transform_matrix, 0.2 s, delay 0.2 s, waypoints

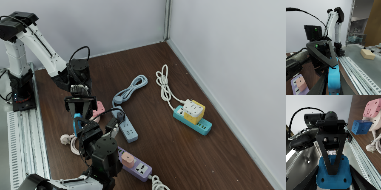R 185 -23 204, -30 95 -1, -3 -2 -100, 65. L 186 -12 208, -30 -95 -1, -95 30 2, 24. Camera 185 -572 896, 24 64 -73, 94 -35 0
right matrix: 0.952 -0.031 -0.303 0.185 0.303 -0.019 0.953 -0.023 -0.035 -0.999 -0.009 0.204; gripper: 0.065
left matrix: 0.016 -0.955 -0.298 0.186 -0.016 0.298 -0.955 -0.012 1.000 0.020 -0.011 0.208; gripper: 0.024

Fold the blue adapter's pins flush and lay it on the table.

right matrix: 0.950 -0.027 -0.311 0.186 0.311 -0.016 0.950 -0.023 -0.030 -1.000 -0.007 0.206; gripper: 0.024
left matrix: 0.018 -0.953 -0.303 0.185 -0.028 0.302 -0.953 -0.013 0.999 0.025 -0.021 0.207; gripper: 0.000
